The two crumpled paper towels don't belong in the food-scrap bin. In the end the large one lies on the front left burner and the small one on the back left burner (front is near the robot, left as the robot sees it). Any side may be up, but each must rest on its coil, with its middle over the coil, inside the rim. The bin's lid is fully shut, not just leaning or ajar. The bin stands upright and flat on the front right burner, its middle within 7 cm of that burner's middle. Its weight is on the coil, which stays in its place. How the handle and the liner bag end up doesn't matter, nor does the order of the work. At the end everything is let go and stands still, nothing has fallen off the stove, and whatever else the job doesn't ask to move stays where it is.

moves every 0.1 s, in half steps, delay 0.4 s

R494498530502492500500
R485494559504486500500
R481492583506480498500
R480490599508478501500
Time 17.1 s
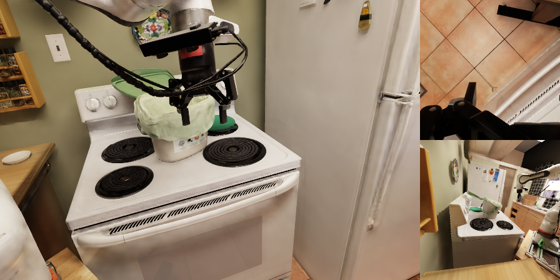C525 R493549369502597474410513542088e402473308

R482488605508476501500
R484488603510476503500
R486488605510476503500
R486488605510476503500
R486486603508476503500
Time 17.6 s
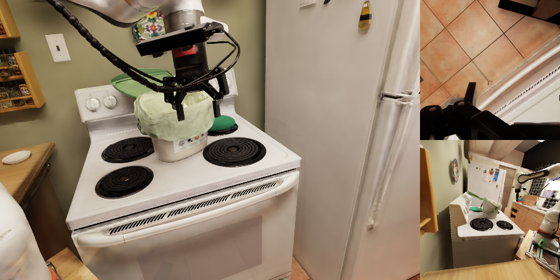C525 R489548381506597476406513532088e403473309

R486486605508476503500
R485486607510476503500
R485486607510476503500
R485486607510476503500
R483486609510476503500
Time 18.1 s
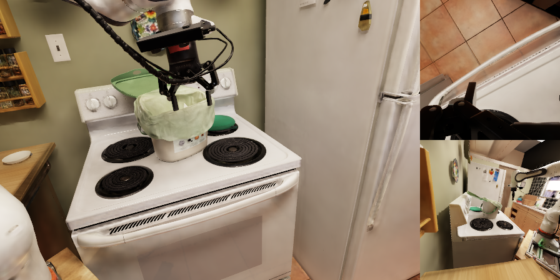C525 R485547398509598481403513519088e406473315

R483486607508476503500
R483486609508476503500
R483486609508476503500
R483488609510476503500
R483488609510476503500
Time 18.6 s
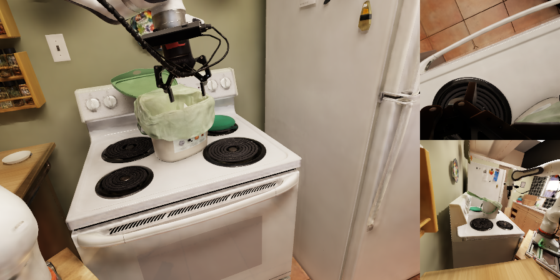C525 R481545414511598487401512506088e409473321

R483486611510476503500
R483486609508476503500
R483486611508476503500
R483486611510476503500
R483486607510476505500
